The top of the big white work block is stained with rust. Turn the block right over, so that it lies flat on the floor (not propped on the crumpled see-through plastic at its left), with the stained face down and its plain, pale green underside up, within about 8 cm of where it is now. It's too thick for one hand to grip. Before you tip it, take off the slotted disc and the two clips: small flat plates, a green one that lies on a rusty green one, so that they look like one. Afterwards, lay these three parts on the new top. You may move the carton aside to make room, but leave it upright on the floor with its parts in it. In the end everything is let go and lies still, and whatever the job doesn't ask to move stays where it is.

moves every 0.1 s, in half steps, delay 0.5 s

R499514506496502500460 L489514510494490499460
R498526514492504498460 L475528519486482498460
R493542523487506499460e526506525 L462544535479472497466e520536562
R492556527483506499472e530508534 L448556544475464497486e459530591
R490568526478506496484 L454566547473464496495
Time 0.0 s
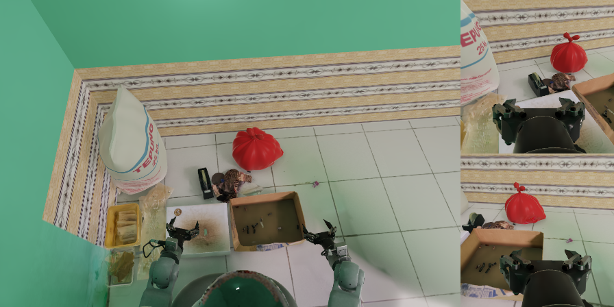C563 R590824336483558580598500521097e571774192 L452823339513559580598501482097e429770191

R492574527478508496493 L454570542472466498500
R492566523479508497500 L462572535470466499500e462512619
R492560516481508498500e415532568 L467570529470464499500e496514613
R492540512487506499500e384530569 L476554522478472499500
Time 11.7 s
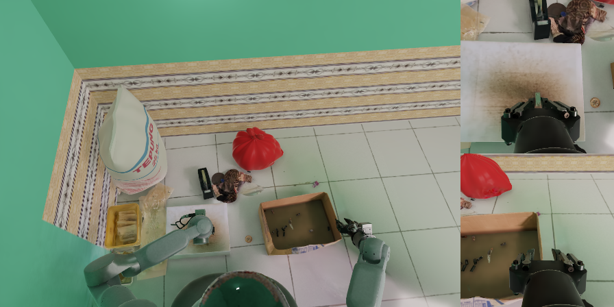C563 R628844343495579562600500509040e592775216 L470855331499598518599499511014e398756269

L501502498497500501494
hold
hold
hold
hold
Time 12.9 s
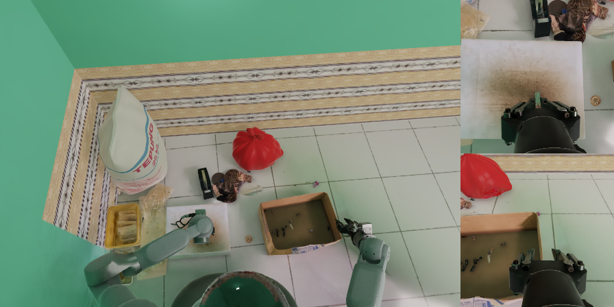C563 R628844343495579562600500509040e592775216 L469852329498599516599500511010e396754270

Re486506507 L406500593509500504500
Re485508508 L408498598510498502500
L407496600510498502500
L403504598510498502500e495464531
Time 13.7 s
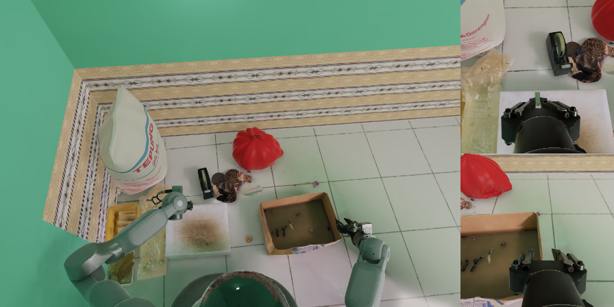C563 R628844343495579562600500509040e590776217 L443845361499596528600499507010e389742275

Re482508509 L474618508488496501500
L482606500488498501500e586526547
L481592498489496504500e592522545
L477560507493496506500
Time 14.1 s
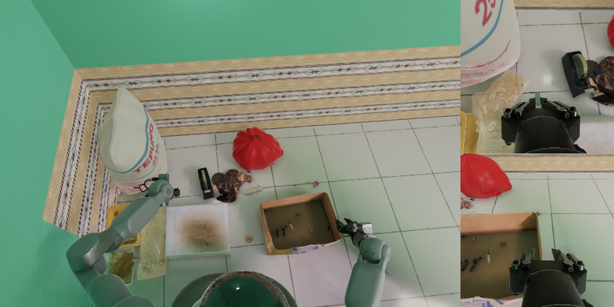C563 R628844343495579561600500509040e590776217 L429856378500595531600498506010e394741283

L482542505
R478500499498490499528e489504506 L482518505499498502510
R455496501498482499528e495502502 L488504503499498502510
R427492505500470500520 L495496502500498500507
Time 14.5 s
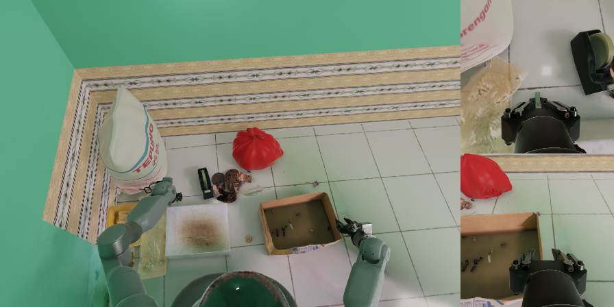C563 R628844343495579562600500509040e588777218 L428878378500597523600498507010e409747291

R407496501499460497506 L503490504
R390500495495454496500 L503478504
R376500495495452496500 L503468504e467472504
R374500496497448496500e512496512 L491452505e448460502
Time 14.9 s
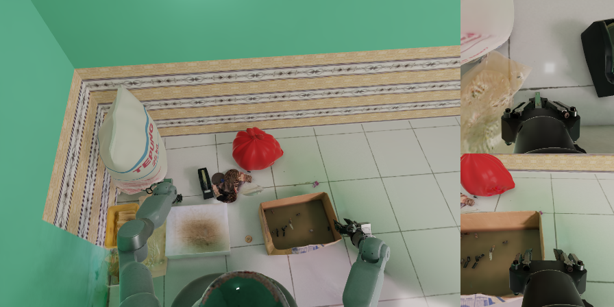C563 R626844343492579561599500513055e588777218 L426883378499598521600499507014e419750294

R375502494497448496500e510498522 L473444501
R375500499497450496500 L458440491503512499482
R372500495497448496500 L458438487504522495482
R374500496497448496500 L456454481508540493490
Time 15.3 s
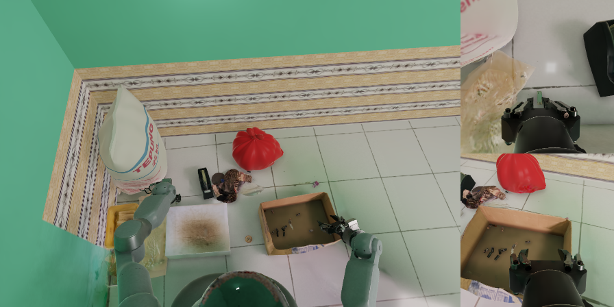C563 R602842344474580554590499544068e592776218 L426880378499598521600499509019e413747293

R375504494495448496500 L463470480511554490500e443442484
R375506494495448496500 L465486466509558491500e457452489
R374506492497448496500 L465492462511558492500
R374506492497450496500e505488580 L478500452511556490500
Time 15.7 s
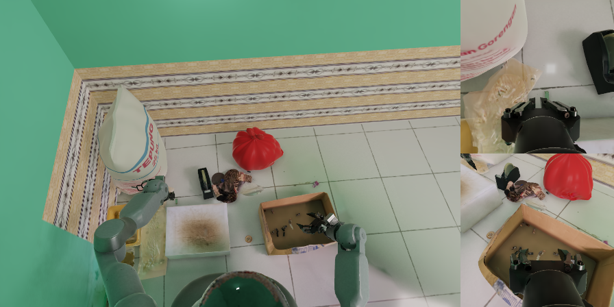C563 R576842343458581540567498574068e594775224 L416869376501597522600499501000e401738291

R370506490495448496500e500486589 L483502448511556492500
R382518489495446496500 L497508441511554492500
R384528488495448496500 L506512436512554493500
R389554488495464497500 L511518430512556493500
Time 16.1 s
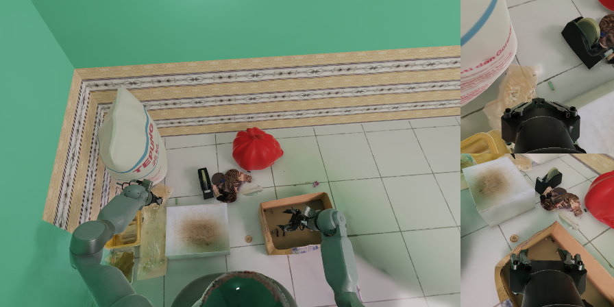C563 R551842342449583522536498593068e595774237 L411865371520594526591492459000e390729287

R394568490496480498500e454498556 L513516435511556490500
R410592484496492498500e458502538 L515518434511556490500
R430604485 L517520435512556493500
R442598482 L521520437510550493500e509528491
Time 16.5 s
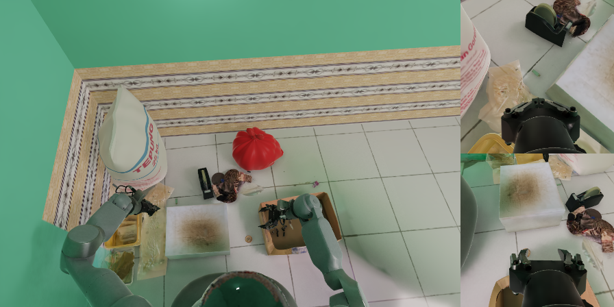C563 R526844341447585500499499600068e592772253 L411866358537590522565492424000e387728284

R448580489 L522520444508542493500e510530489
R463556494 L522512466507520494500
R475540493 L519510478
R488522497e495494515 L515504487
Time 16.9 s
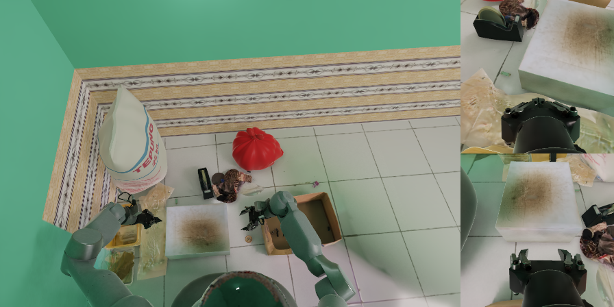C563 R508860341447585496491500600068e582773263 L415870343551585511526497403000e387732283

R496508498e506494511 L509500495
R507504499 L502498505
R507504499 L502498505
R504502500 L502498505
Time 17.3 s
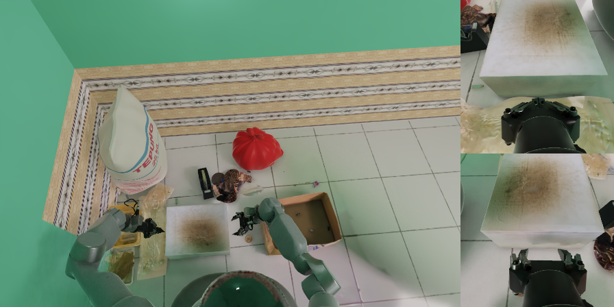C563 R500872339447585495491501600068e574774266 L418874333554584504507500400000e388735281

R504502500 L502498505
R504502502 L502498505
L502498505
L503498504
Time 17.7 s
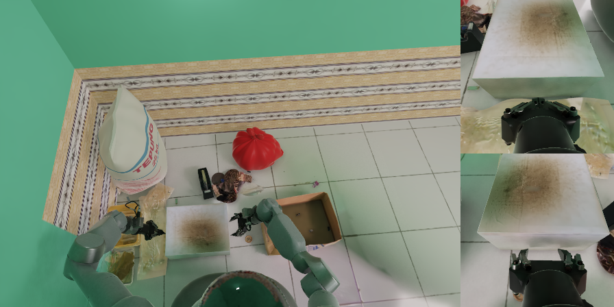C563 R499873339447585494490501600068e573773267 L419874332554584504507500400000e388735281

L501498503
hold
hold
hold
R480498500 L520498505
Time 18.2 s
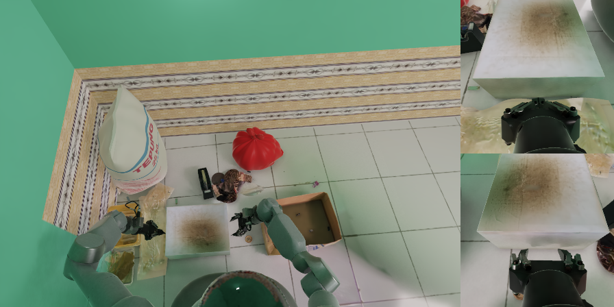C563 R500873339447585494491501600068e573773267 L419874332554584504507500400000e388735281

R459496498502498501500 L544498510
R451488497 L551494509
R453480496 L544490501
R446472492 L555486501
R440466492500498509500e500496509 L561482502499502493500
R444458492500498509500e513494506 L569474504500504491500
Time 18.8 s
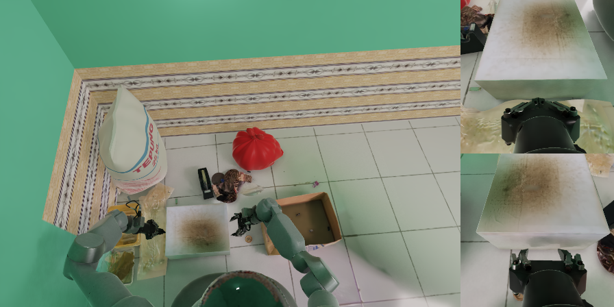C563 R498874339448585494491501600068e573773267 L421874334554584505508500400000e387734281

R455450492502498510500 L577462505501508487500
R459434489492500521500 L583448506498510486500
R461424484482502529500 L582438503493512486500
R468424487478504532500 L588434510489512486500e502488510
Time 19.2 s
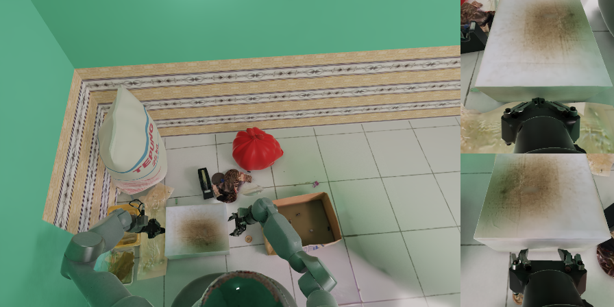C563 R496873339451587495492502600068e572773268 L420873334549587505510500401000e386731282

R471426491478506534500 L587434512485510484500e510494516
R476432491478508532500e519488511 L590434516486510482500
R475430493480510533500e522488510 L586438518487510485500
R481434493479510530500 L587442517489510486500
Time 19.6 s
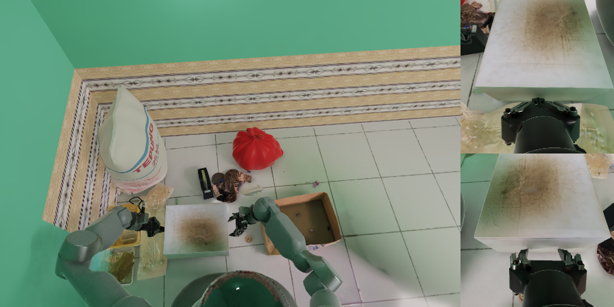C563 R497868337448585492495506600068e576772268 L422868334549587502508497400000e384728282

R480436491479512530500 L585442516489510486500
R479434492481512531500 L581444516489510486500
R482436492478514532500e518496495 L581444516489510486500
R484440492478516532500e521494497 L579448515491510487500
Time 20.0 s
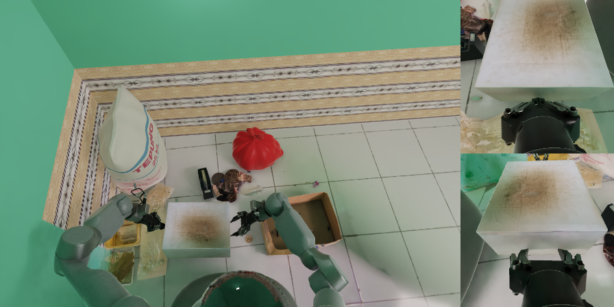C563 R500857334432571482499525597069e581770269 L425857335549586488504484401000e385725284

R489448490480514528500 L581446516491510487500
R487448490479514526500 L575448513491508487500
R482448492478514527500 L567450512493506488500
R478446496480514528500 L558454507492506489500
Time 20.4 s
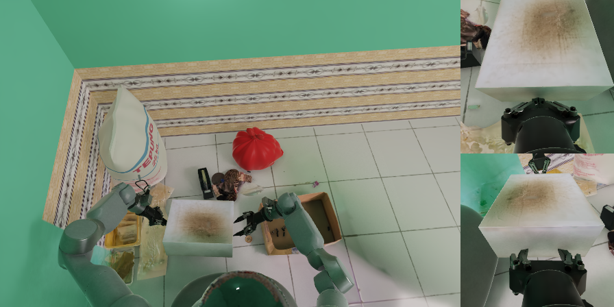C563 R503848332419555479504541591069e585770268 L428849336549584477500474403000e387723289

R477450498478514527500e505498498 L555454506492504489500
R475452497479514526500e507498499 L553456505493502490500
R479460492479510521500 L554458503494502489500
R477460492478512523500 L551460500494504489500
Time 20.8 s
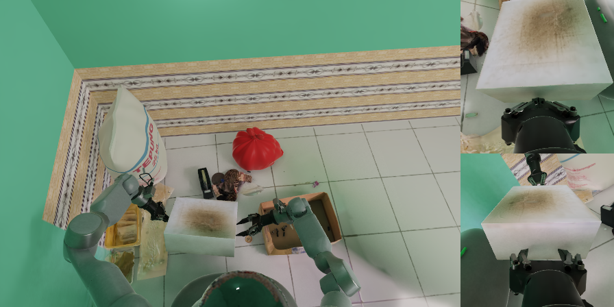C563 R506841330410540481507555583069e589769265 L431842337549582470496467406000e390721292

R476460495478514523500 L549462499492504489500
R475462497478516523500 L551462500493502490500
R476462500479516521500e508506479 L550466501495502491500
R475464497480516519500e514504475 L548466496493504490500
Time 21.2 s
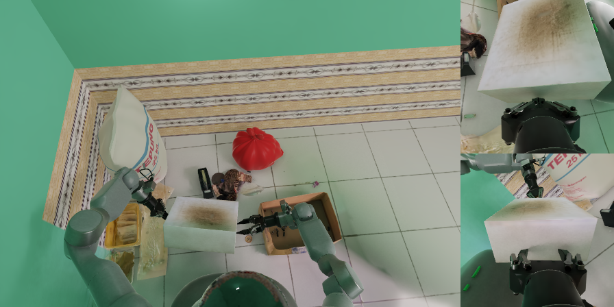C563 R506835329404524486507569572069e590769263 L432835338549580465496462407000e391719294

R477472487479512517500 L547468493493504490500e514484518
R478478485477514516500 L547470498496504489500e513482519
R481474493479516517500 L546474497496506489500
R484472497480516515500e512504459 L547478493495504491500
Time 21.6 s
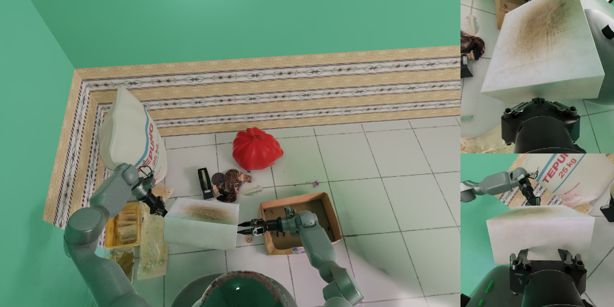C563 R506830329400509497506581558069e591771257 L432831338549579463497459409000e391717295

R482476496479516512500e517502459 L547478498495504491500
R479482488478514510500 L548478496496504489500
R476486485475516510500 L548482496498502490500
R478482490477516511500 L547482498498502490500e515486516
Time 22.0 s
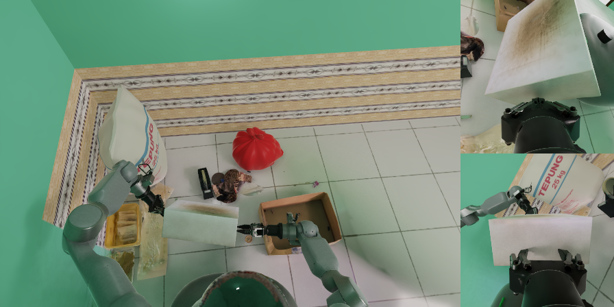C563 R506827328400500508504590543069e594772250 L432827337549577460496456410000e392714296

R480482491478514510500e513498458 L546482497496504489500e517486519
R479482492477516507500e520492461 L544488496497506492500
R475490482476512504500 L545488499500504491500
R472490476475510506500 L542488500500502491500
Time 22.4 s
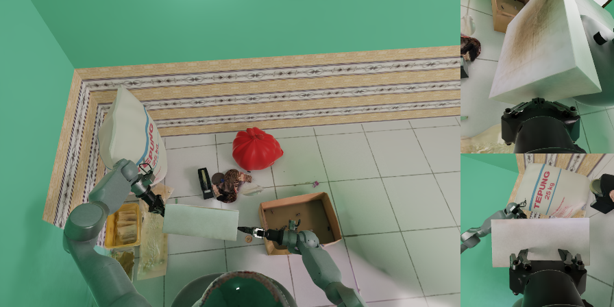C563 R506826328403497523503597525069e597773241 L432826337549577459497454411000e392714297

R475484486475512506500 L546488497498502490500
R476480491475514506500e515488463 L546488497498502490500
R474480490476514504500e524484472 L546488497500502491500e514488513
R471488477475508502500 L547490500500504491500e515486516
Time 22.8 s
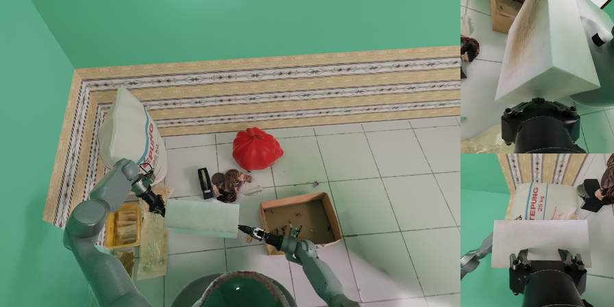C563 R507825328407499537502600506069e599773230 L432825337548577458496453412000e393712298

R469488477474508503500 L546492495500506491500
R471484482474510503500e520484476 L549490499501502489500
R471478486475510502500e528480487 L549490499501502489500
R467484476473506501500 L545490499498502490500
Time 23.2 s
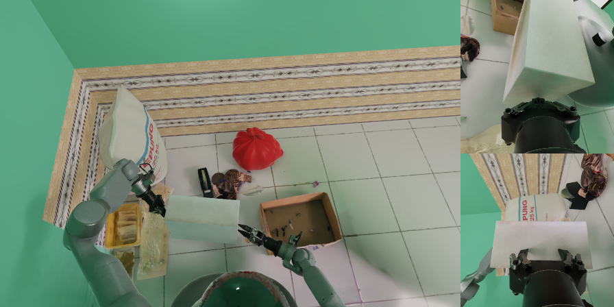C563 R507825329413507549500599487069e601771221 L433825337549576458497454411000e394712298

R466484473473506501500 L544492501500502491500e516494514
R466482478473506501500 L547492504501502489500e517492515
R466476482474506503500e511492496 L547490502501504489500
R466474484472504503500e508494502 L547492502502502490500
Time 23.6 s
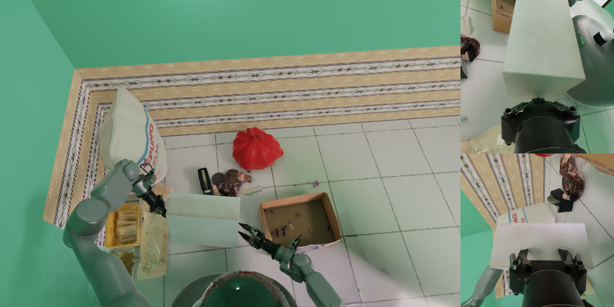C563 R508826329420519557499594467069e604768216 L433826336548577458496454411000e395710300

R464480479473502501500 L545494503502502492500
R465472486475502502500 L545494499500502491500
R464472488472502503500 L547494500500504491500
R464470492473502501500 L546496502502502490500
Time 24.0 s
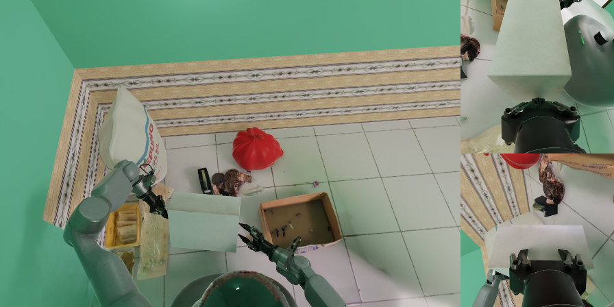C563 R508828329427533559496585448069e607766213 L433827336549576458496454411000e395710300

R462468496475502502500 L544496505504502491500
R460468492488500507500 L542492500500502491500e513494510
R460468492500496509500e482512496 L543490498500504491500e515494511
R462474487500494509500 L546488502500504491500
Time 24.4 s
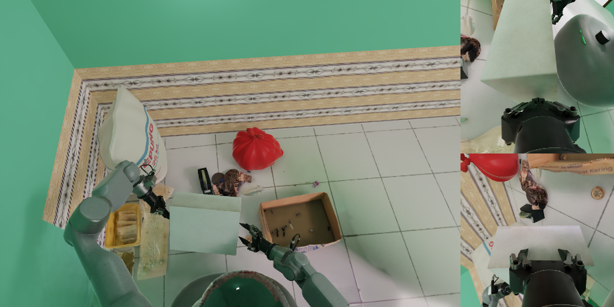C563 R509830327433551554497571430069e607766214 L434828336549577459496455411000e396710300

R460474486500494509500 L547486502500502491500
R460474486502494510500 L546488502500502491500
R460476486503494508500 L546488502501502489500
R460476486501494507500 L546488502501502489500
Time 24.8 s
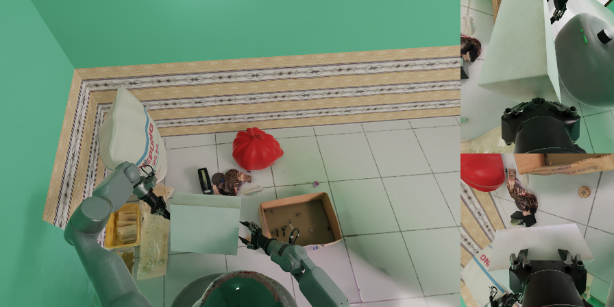C563 R509829328436558550496563422069e606767216 L434829336549577460496456410000e396710301

R461476484500494509500 L546488502500502491500
R459476483502494510500 L546488502500502491500
R460476486502494510500 L546488502500502491500
R460476486500492509500 L547486500501502489500
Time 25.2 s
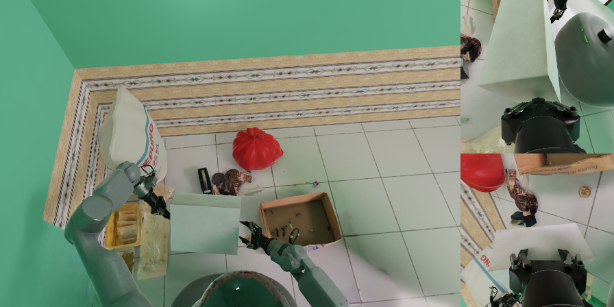C563 R509829328437558551495563422069e606767215 L434829336548578460496456410000e396709301

R460476486500492509500 L547486500501502489500
R460476486502494510500 L547486500500502491500
R461476484502494510500 L547486500500502491500
R461476484502494510500 L547488500499504488500
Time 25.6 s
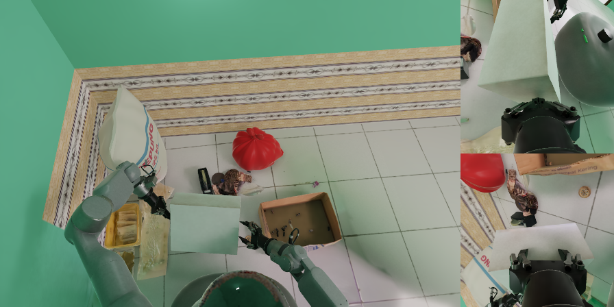C563 R509829328437558551495563422069e605767215 L434829337548578460496456410000e396709301

R461476484501492507500 L545488499499504488500
R460476486501494507500 L546488502500502491500
R462474487503494508500 L547486504500502491500
R460476486502494510500 L547486502500502491500
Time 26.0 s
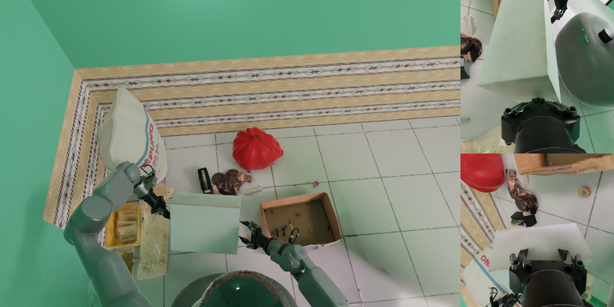C563 R509829328437558551495562422069e605767215 L434829337548578460496457410000e396709301

R461476484502494510500 L546488502501502489500
R461476484502494510500 L546488502501502489500
R461476484500492509500 L547488500500502491500
R460476486500492509500 L546488502500502491500
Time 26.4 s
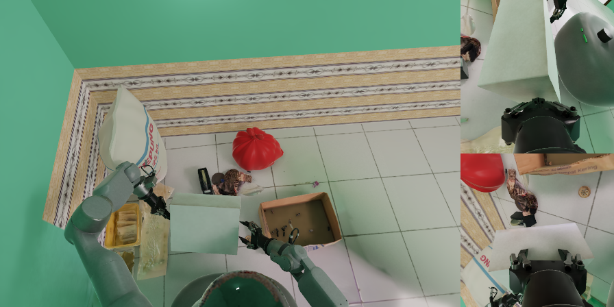C563 R509829328437559551495562422069e605767215 L434829336548578460496456410000e396709301

R462476487503494508500 L547486500501502489500
R462476487503494508500 L548486501499502488500
R461476484500494509500 L547486500499502488500
R461476484500494509500 L546488502500502491500
